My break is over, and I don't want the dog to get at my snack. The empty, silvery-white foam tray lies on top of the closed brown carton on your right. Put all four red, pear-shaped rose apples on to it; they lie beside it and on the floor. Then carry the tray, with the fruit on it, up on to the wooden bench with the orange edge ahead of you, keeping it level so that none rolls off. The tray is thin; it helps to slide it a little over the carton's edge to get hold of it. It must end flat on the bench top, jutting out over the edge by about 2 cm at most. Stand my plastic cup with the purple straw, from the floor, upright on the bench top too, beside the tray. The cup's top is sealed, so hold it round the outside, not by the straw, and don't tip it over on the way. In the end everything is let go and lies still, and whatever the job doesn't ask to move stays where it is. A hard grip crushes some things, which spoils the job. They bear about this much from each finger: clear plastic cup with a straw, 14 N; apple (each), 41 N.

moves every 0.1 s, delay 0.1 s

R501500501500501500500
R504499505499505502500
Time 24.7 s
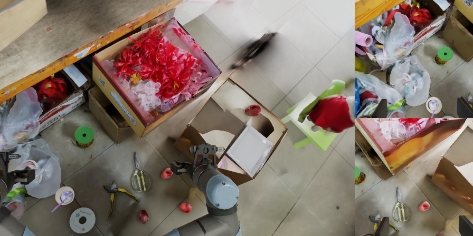C562 R570730317498588547600499507087 L430730302495587548599500510087

R508498510498511503500
R514497518496518506500
R521496525494525508500
R528497533493533510500
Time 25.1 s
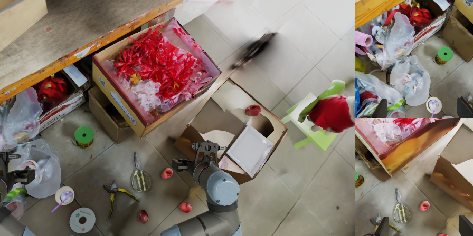C562 R571729319499589546600501499087 L430730302495587548599500510087

R537499540492540512500
R546502546491546514500
R556506551491552515500
R566511554491557516500
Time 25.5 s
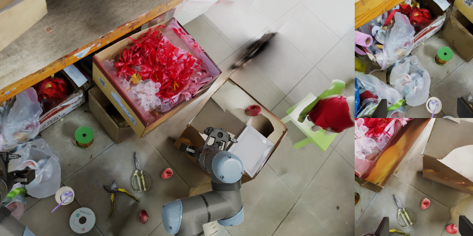C562 R579729328504592539594509468087 L430730302495587548599500510087

R576517556491561516500
R586523555491564516500
R596531553491566516500
R604538549491567516500
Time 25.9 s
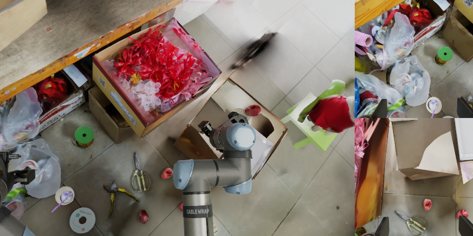C562 R596732342508596528566515427087 L430730302495587548599500510087

R611545543491567515500
R615550535492567514500
R590541524494551510500
R590544517494549510500
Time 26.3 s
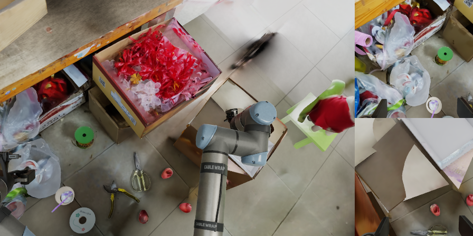C562 R620742354508599515515514402087 L430730302495587548599500510087

R590546511494547509500
R594551507494549509500
R594553502494548508500
R589552498494545508500
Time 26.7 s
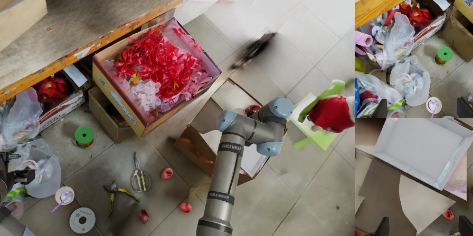C562 R639751358506600508479509403087 L430730302495587548599500510087

R578547494495539507500
R564540493496532505500
R547530493497524504500
R530520495498515502500
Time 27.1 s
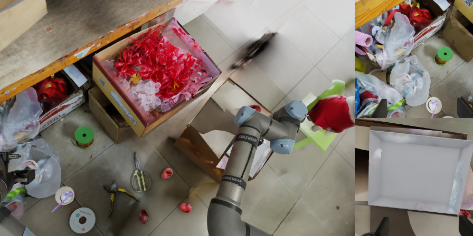C562 R661764359501600501443502418087 L430730302495587548599500510087

R518512497499509501500
R509506498499504501500
R505503499
R502502500
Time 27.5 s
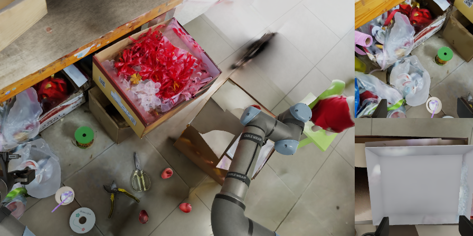C562 R666767358500600500436500423087 L430730302495587548599500510087

hold
hold
hold
hold
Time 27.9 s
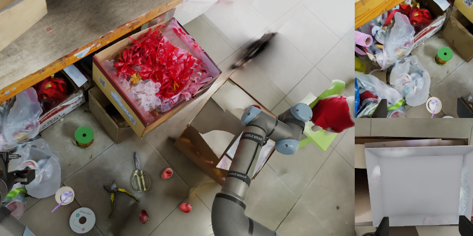C562 R667768358499600500435499424087 L430730302495587548599500510087

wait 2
R493515512
R475548535
R455581556
R448590560
R457573547
R470549530
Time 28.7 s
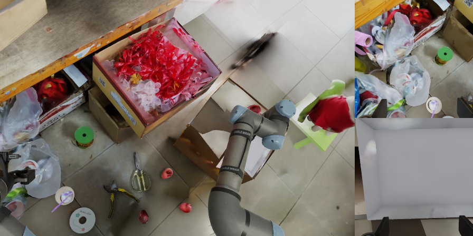C562 R659782368499600500435499424087 L430730302495587548599500510087

R482527516
R491514508
R496506503
hold
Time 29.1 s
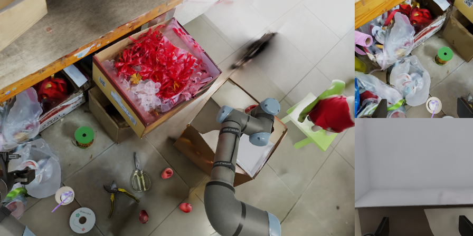C562 R652792374499600500435499424087 L430730302495587548599500510087

R502496498
R503495497
R503495497
R503495497
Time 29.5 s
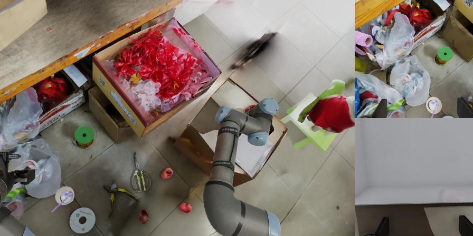C562 R652793374499600499435499424087 L430730302495587548599500510087

R503495498
R502496499
R501497500
hold
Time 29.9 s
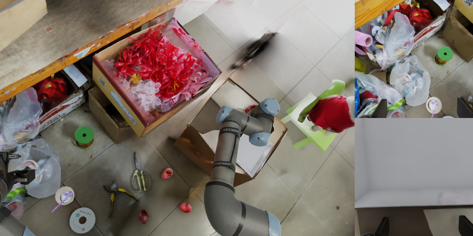C562 R653792373499600500435499424087 L430730302495587548599500510087

hold
hold
hold
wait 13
R500501500500499500460
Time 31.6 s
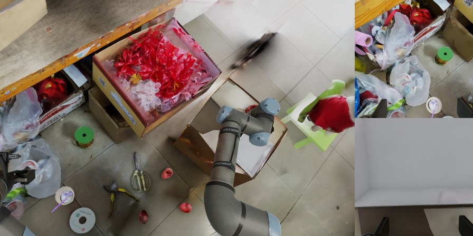C562 R653792374499600500435499424087 L430730302495587548599500510087

R500502500500499500460
R500502500500499500460
R500503500
R500503500500500500460
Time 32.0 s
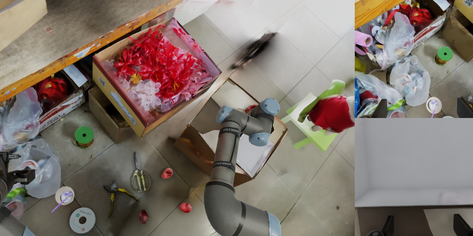C562 R653792374499600500436499423070 L430730302495587548599500510087

R500503500500500500471
R500503500500500500485
R500503500500500500487
R500503500500500500494
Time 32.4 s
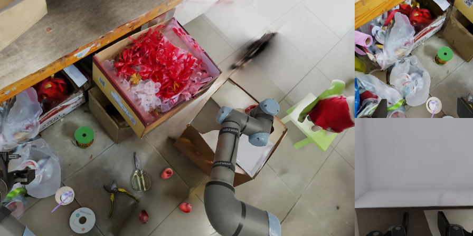C562 R652793373499600500436499423038 L430730302495587548599500510087

R500503500
R500503501
R500503501
R500503501
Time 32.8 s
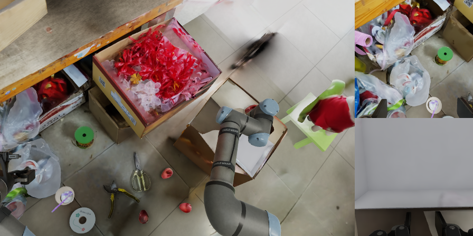C562 R652794373499600499436499423034 L430730302495587548599500510087

R500503500
R500503500
R500503500
R500503500
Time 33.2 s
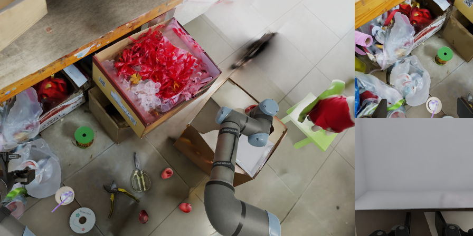C562 R652795373499600499436499423034 L430730302495587548599500510087

R500504500
R500504500
R500500500
hold
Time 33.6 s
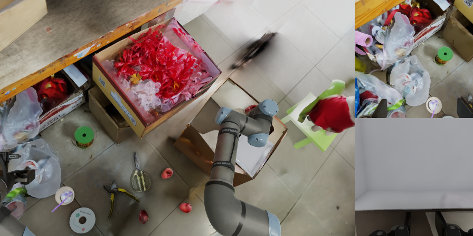C562 R653795374499600500436500423034 L430730302495587548599500510087

R500499500
R500498499
R499497500
R500497500
R505497497500502500500
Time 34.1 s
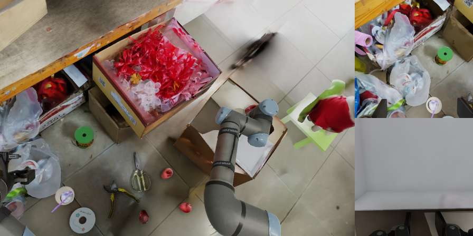C562 R652795373499600499436499423034 L430730302495587548599500510087

R510498495500503500500
R515498492500505500500
R519499489500505500500
R520499488500506500500
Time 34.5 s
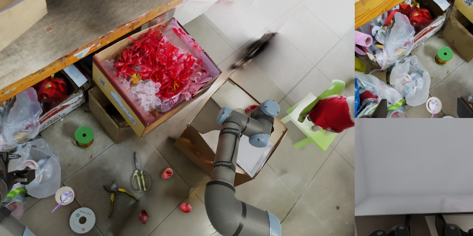C562 R654794372499600499435499424034 L430730302495587548599500510087

R521499487501506500500
R521499487501507500500
R521499487501506500500
R520499486500507500500
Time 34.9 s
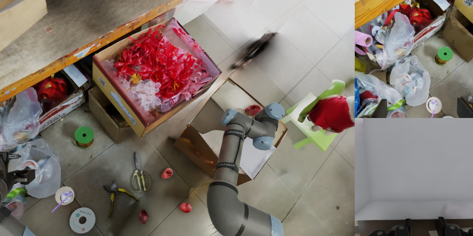C562 R659794370499600500431499428034 L430730302495587548599500510087

R520499486500506500500
R519499485500507500500
R520499485500507500500
R520499485500507500500
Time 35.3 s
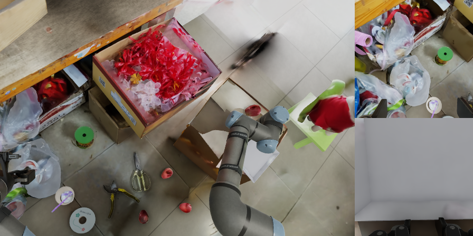C562 R664795366499600500427499431034 L430730302495587548599500510087

R516499488500505500500
R512499491500504500500
R507499495
R503491498
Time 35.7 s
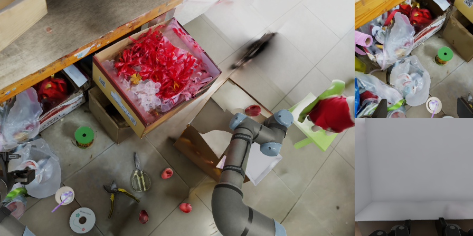C562 R668795363499600500424499435034 L430730302495587548599500510087

R501484501
R500467502500500500540
R500451502501500500540
R500435502501500499540
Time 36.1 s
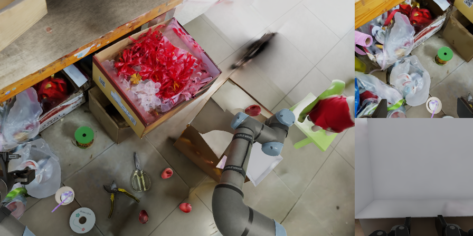C562 R669792363499600499424499435034 L430730302495587548599500510087

R499425501501500499540
R499439501501500500540
R499456500500500500529
R499473500500500500515
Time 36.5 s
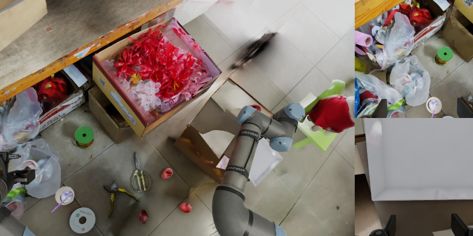C562 R669777364499600499424499435073 L430730302495587548599500510087

R499485500500500500514
R500491500501500500507
R500494500
R500496501
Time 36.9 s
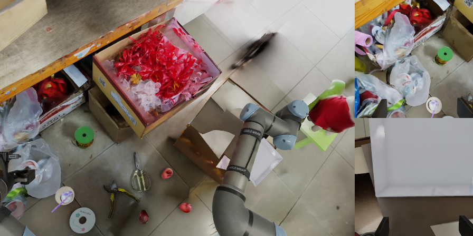C562 R669773363499600499424499435087 L430730302495587548599500510087

R500497500
hold
hold
hold
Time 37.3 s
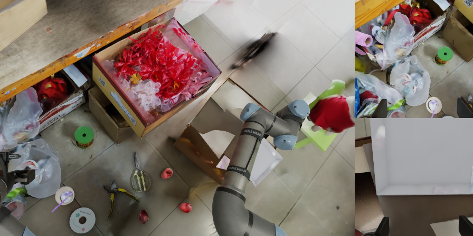C562 R668772364499600500424499435087 L430730302495587548599500510087

hold
R500502500
R500502500
R499502500
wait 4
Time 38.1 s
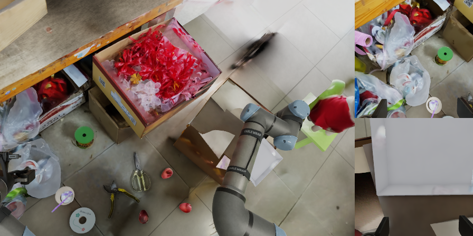C562 R668772364499600500424500435087 L430730302495587548599500510087

hold
R501500503500498499500
R504500509500494498500
R507501519499487495500
R511501531499479493500
R514501543499471490500
R516501553498464488500
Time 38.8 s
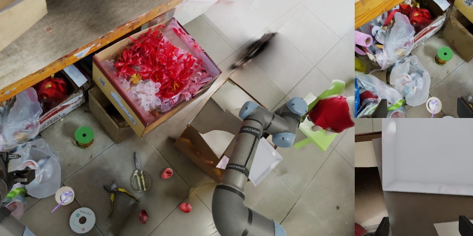C562 R670772367502600500430502429087 L430730302495587548599500510087

R517501561497459486500
R517502567496455485500
R515502571495453484500
R513502571494453484500
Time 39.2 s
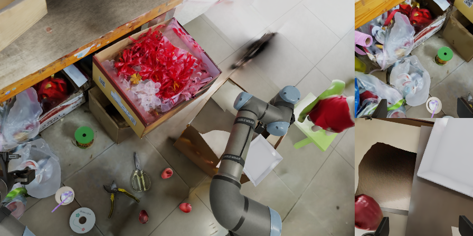C562 R673772381513599501457507410087 L430730302495587548599500510087

R511502569493454484500
R508502564493458485500
R505502556493463486500
R503502547493469488500
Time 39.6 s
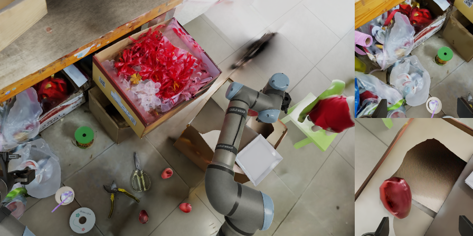C562 R675773398526597504495505400087 L430730302495587548599500510087

R502501534495477491500
R501501522496485494500
R501500513498491497500
R501500507499496498500
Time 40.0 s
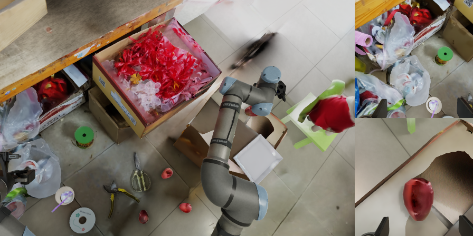C562 R675773407532594506515501401087 L430730302495587548599500510087

R501500504
hold
hold
hold
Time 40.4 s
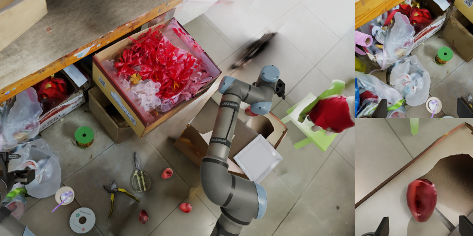C562 R675773408534594506519500402087 L430730302495587548599500510087

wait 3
R501504499
R503509499
R505515499500501501500
R506519499
R508522499500502501500
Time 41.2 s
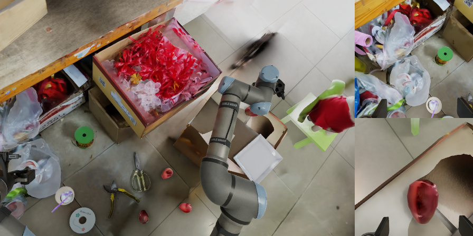C562 R676775409534594506519500402087 L430730302495587548599500510087

R508523499
R508524499
R508525499
R508525499500502500500
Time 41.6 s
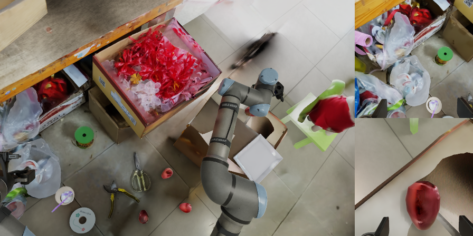C562 R678780409533594506518500402087 L430730302495587548599500510087

R508525499
R507522499
R508522499
R508522499
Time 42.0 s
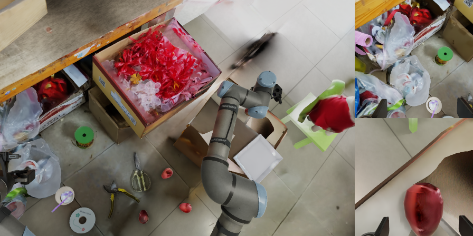C562 R679785409534594506517500401087 L430730302495587548599500510087

R509523500
R507519499
R507518500
R506517499
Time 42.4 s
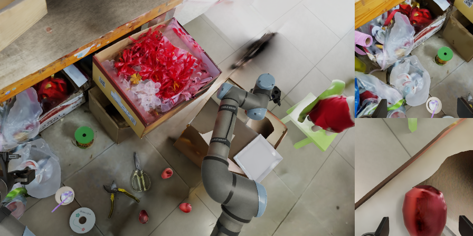C562 R681790409534594506516500401087 L430730302495587548599500510087

R505514499
R504511499
R503507499499500500460
R502505499499500500460
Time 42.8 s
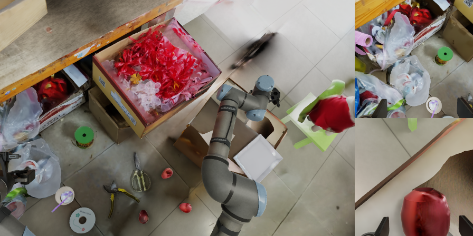C562 R682793409534594506516500401087 L430730302495587548599500510087

R501503499499500500460
hold
R501501499500500500460
R500500499500500500460
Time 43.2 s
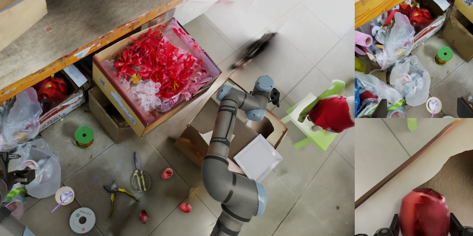C562 R682794409534594505516500401060 L430730302495587548599500510087

R500501499500500500460
R500500499500500500460
R500500499500500500460
hold
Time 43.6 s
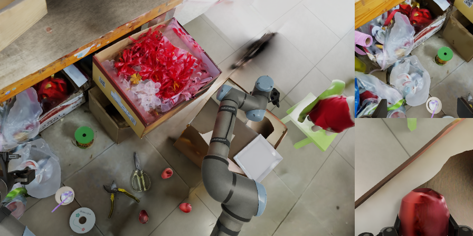C562 R683795409534594505516500401056 L430730302495587548599500510087

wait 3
R500495499
R499491498500501500490
R499482491500504500490
R498473484500507500490
R497462471501513500490
R496455459501518500490
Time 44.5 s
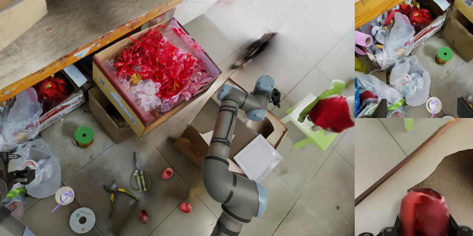C562 R683792407534594504514499401056 L430730302495587548599500510087

R494453446501522500490
R493451438501526500490
R493454438500525500490
R493457441500524500490
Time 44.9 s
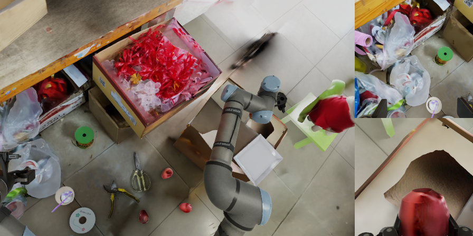C562 R682782396534594498497499400056 L430730302495587548599500510087

R494466452500520500490
R495473463500515500490
R497481476501510500490
R498488486501506499490
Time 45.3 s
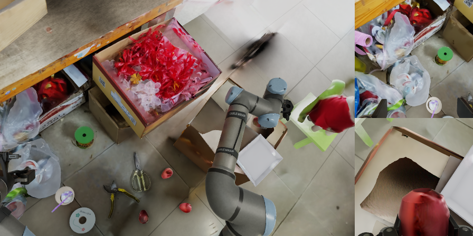C562 R681774383533594492479499402056 L430730302495587548599500510087

R499492492501503499490
R499495496
R500496498
R500496500
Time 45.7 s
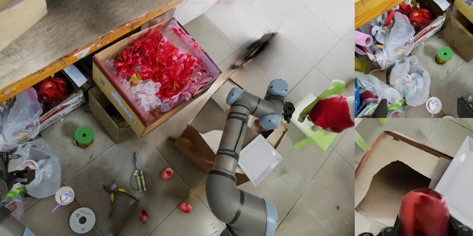C562 R681772381533594491476499403056 L430730302495587548599500510087

R500496500
R500497501
hold
hold
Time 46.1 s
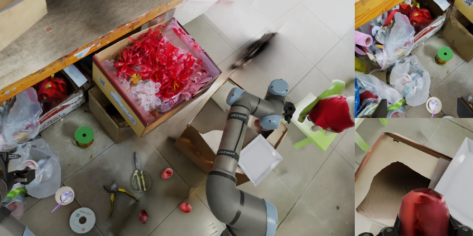C562 R681771380533594491475500403056 L430730302495587548599500510087

hold
hold
hold
hold
R499502500
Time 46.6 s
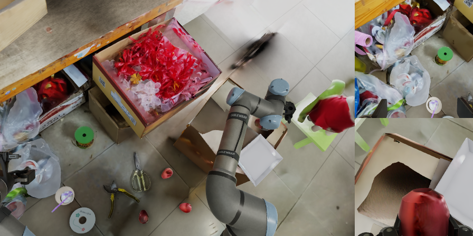C562 R681771381533594492476500403056 L430730302495587548599500510087

R499502500
R500502500
R500504497499502501490
R499505494499504501490
R499507488500508501490
R499508484500511500490
R499509480500513500490
R498508478500514500490
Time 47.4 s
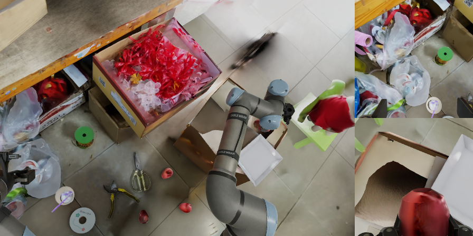C562 R680773379532594489471499404056 L430730302495587548599500510087

R498508477500515500490
R498508477500515500490
R498508477500516500490
R499506481501513500490
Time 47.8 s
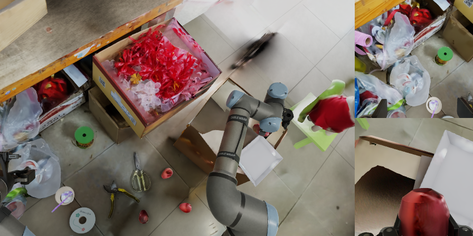C562 R680775374531594485459499409056 L430730302495587548599500510087

R499506481501513500490
R498507481501513500490
R498507479500514500490
R498508478500515500490
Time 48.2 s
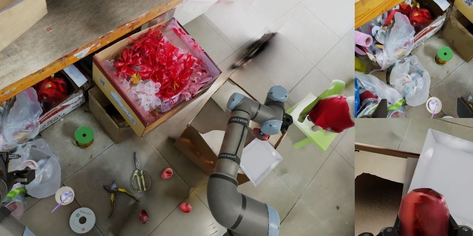C562 R680777370529594483451499413056 L430730302495587548599500510087

R498506482500512500490
R498506482500512499490
R498507481500512499490
R498508480500513499490
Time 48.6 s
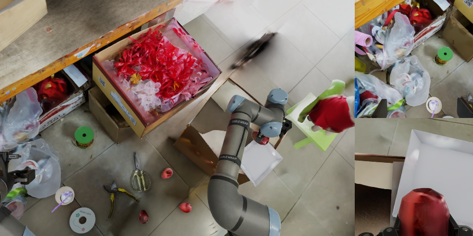C562 R679780365527594479441499419056 L430730302495587548599500510087

R498509478500514500490
R498510479501514500490
R498512479501514500490
R499512481501513500490
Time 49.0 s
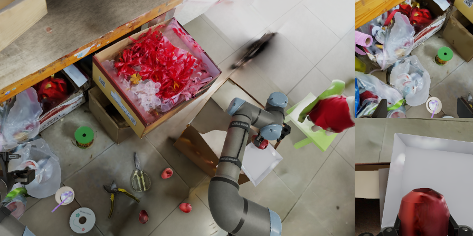C562 R679782360525594476433499426056 L430730302495587548599500510087

R499514485501510500490
R500516488500508500490
R500516492500505500490
R500515495500503500490
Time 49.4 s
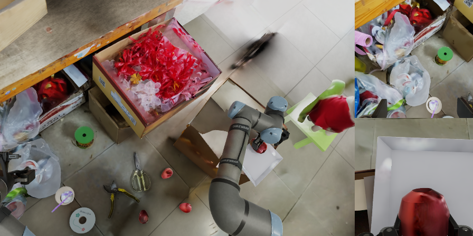C562 R679786356522594474426499433056 L430730302495587548599500510087

R500513497
R500510499
R501507499
R501505499
